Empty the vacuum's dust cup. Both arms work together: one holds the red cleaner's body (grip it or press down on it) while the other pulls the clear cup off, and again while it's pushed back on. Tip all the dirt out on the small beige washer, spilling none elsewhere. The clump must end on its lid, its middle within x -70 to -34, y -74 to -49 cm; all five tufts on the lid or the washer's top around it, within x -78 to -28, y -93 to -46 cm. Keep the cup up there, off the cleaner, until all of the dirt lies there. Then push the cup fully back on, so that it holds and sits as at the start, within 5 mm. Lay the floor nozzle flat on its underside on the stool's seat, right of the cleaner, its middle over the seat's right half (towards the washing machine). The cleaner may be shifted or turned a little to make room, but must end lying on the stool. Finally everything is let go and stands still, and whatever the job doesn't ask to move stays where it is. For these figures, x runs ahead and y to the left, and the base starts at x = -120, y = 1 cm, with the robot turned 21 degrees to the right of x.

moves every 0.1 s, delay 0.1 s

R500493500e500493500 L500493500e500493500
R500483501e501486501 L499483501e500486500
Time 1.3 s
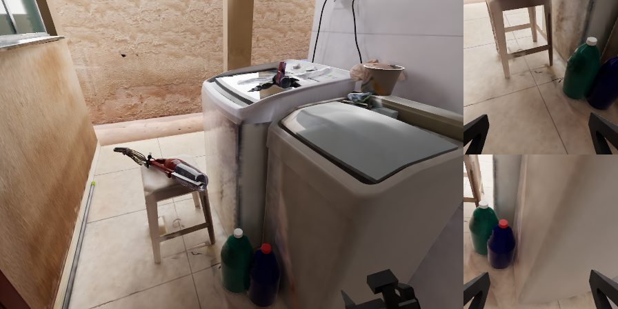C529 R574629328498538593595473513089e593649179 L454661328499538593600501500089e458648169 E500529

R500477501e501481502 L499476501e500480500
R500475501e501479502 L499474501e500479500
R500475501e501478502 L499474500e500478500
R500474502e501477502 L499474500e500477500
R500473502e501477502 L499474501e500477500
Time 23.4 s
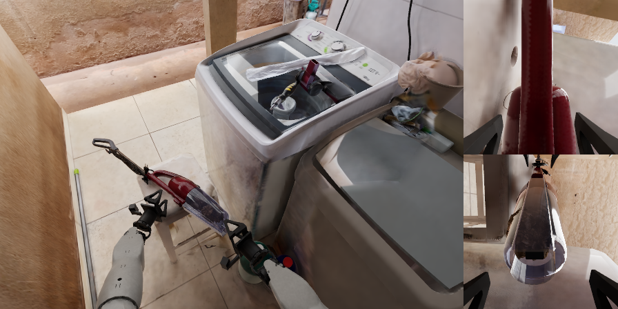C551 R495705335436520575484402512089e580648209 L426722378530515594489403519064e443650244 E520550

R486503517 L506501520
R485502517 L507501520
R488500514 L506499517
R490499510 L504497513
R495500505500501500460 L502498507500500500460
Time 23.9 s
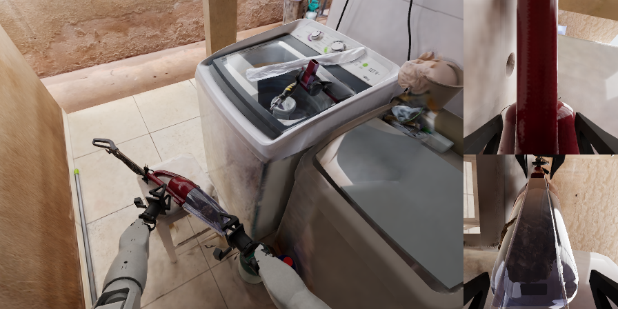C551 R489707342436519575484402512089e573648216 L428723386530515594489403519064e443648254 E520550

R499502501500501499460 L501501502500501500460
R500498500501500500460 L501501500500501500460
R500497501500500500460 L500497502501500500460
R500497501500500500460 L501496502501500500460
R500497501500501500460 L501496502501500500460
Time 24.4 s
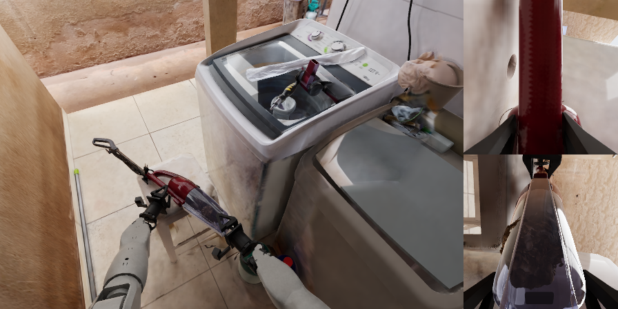C551 R489708342437520575483402512074e571648217 L429724387530516594489403520040e443648256 E520550

R500498501 L501496502
R500497501 L501496502
R500497501 L501496502
R500497501 L501496501
R499498500 L501496501
R500498500 L500497501
R500497500 L500498501
R500497500 L501497501
R499498500 L501497501
hold
hold
L500498500
L500498500
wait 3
R505497496
R511495492
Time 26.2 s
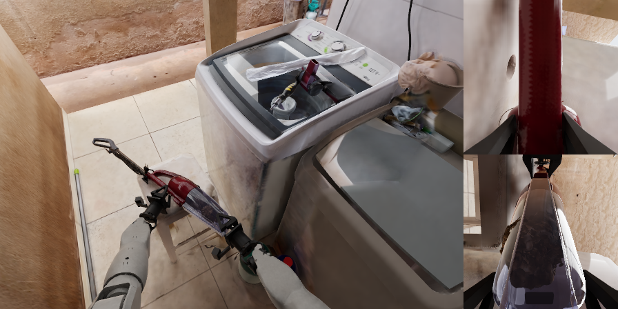C551 R489708342437521575482402512074e572648217 L429724387530515594489402519040e443648256 E520550

R515493488
R518491485
R524488480 L496499500
R529488476 L497499500
R534488472 L497500499
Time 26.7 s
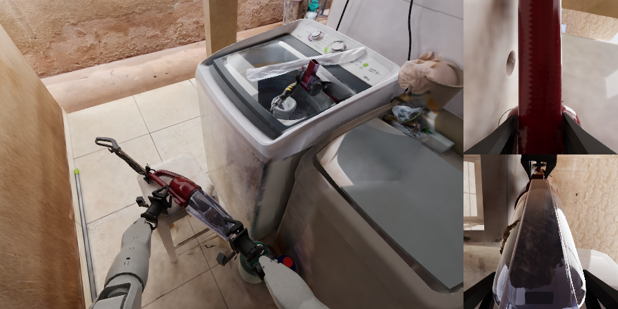C551 R494705336437520575484402513074e579648210 L430724387530515594489402519040e443648256 E520550

R537489471 L497499499
R532474471500499502490 L498499499
R525458473500499505490
R514438478501499508490
R507431482501499509490
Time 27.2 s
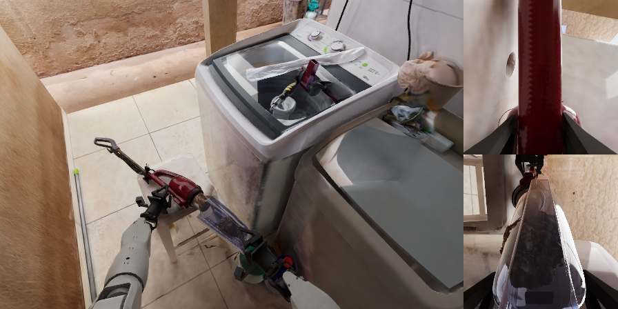C551 R508694323436518575489402515074e594645195 L429724387530515594489402519040e443648256 E520550

R501426483502499510490
R502427483502499510490 L501498500
R507429485502501510490
R510429487502502509490
R514430490502504509490
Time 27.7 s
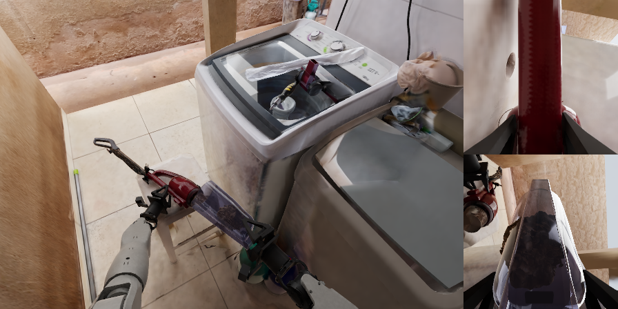C551 R509659317434505575509401514074e603641185 L429724387530515594489402519040e443648256 E520550

R516429492503505508490
R524431495504508507490
R530434497505509506490
R541442500504512503490
R547448501503514500490
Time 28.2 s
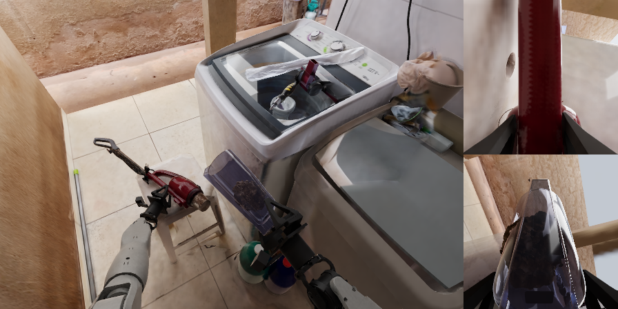C551 R520627316445493583524403508074e608638178 L429724387530515594489402519040e443648256 E520550

R556457502502516498490
R560464501501516496490
R564473500499515494490
R565477499497515493490
R567480498495514493490
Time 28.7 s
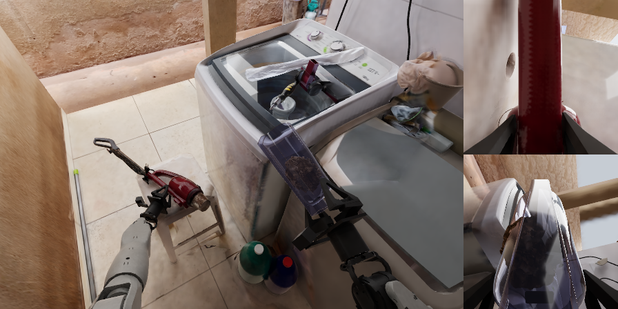C551 R550610318471496595523403503074e616631172 L429724387530515594489402519040e443648256 E520550

R567482497495514493490
R567484496494513492490
R567487495493512492490
R564488494492511493490
R562489494492510494490
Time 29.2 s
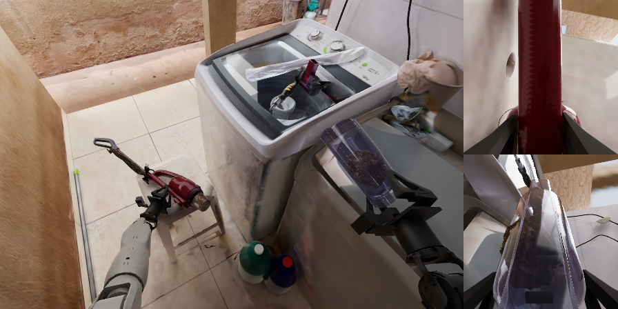C551 R584604318494510599516402511074e629618166 L429724387530515594489402519040e443648256 E520550

R557491495492508495490
R556492495492508495490
R557494496492508494490
R558494496492508495490
R556491497490507494490
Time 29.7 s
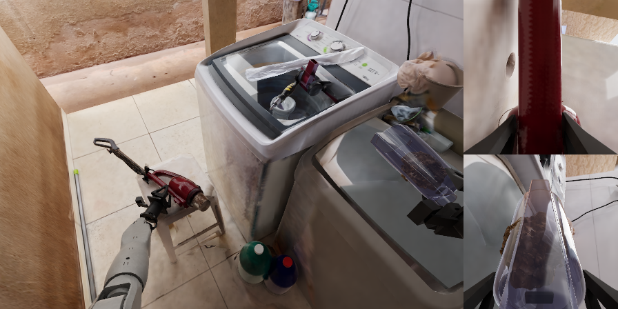C551 R613602316510526596515404524074e639604161 L429724387530515594489402519040e443648256 E520550

R554489498488506494490
R537485503488501493490
R524481507488497493490
R514477510488494493490
R512476510490495493490
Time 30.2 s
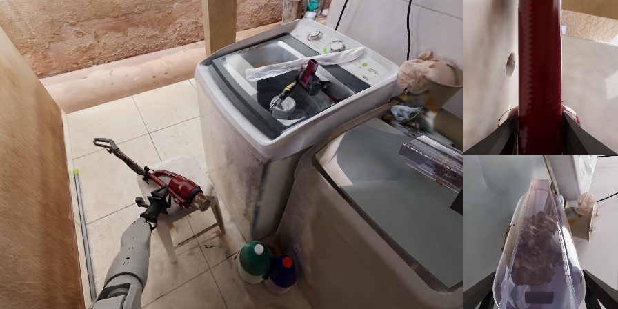C551 R630601316513547587511412546074e649589164 L429724387529515594489402519040e443648256 E520550

R512477508494497494490
R511479508495497495490
R510482507496498495490
R510483507495498495490
R510481506496498495490
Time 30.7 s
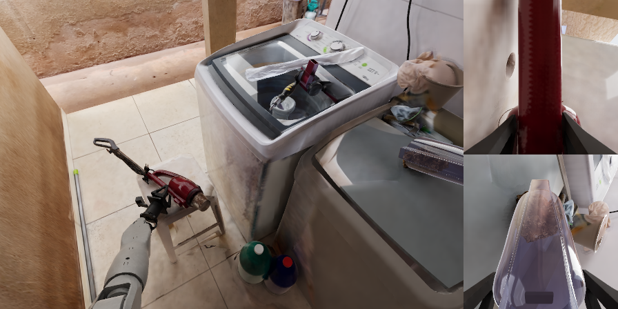C551 R631597319510558581503419558074e655580171 L429724387529515594489402519040e443648256 E520550

R510480507496497495490
R509483507497497495490
R510482509496497495490
R510483508496498495490
R509482509496497495490
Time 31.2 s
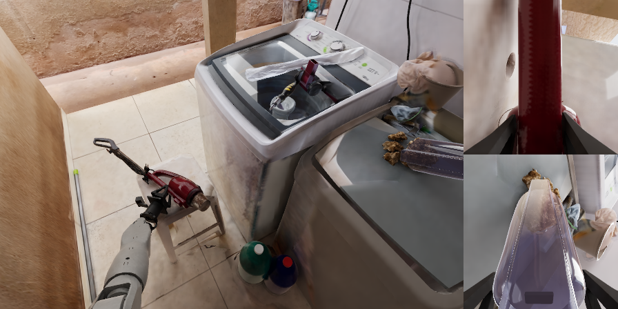C551 R633594320508567574496426567074e656579177 L429724387529515594489402519040e443648256 E520550

R508482508497497496490
R509481510495496495490
R509484508495497495490
R509483509497498496490
R507484507499499496490
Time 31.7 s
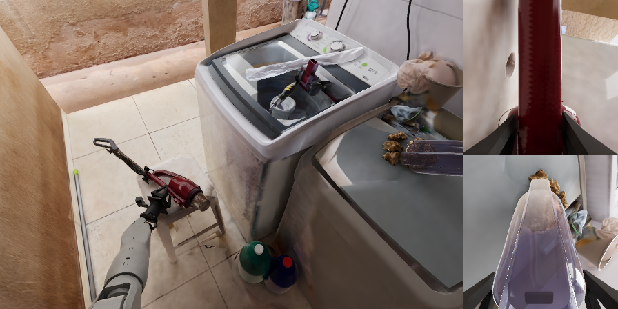C551 R634591323505574567488434574074e656582185 L429724387529515594489402519040e443648256 E520550

R508487505499499496490
R507482500499499497490
R508475496500499498490
R508467492
R510466488501500497490
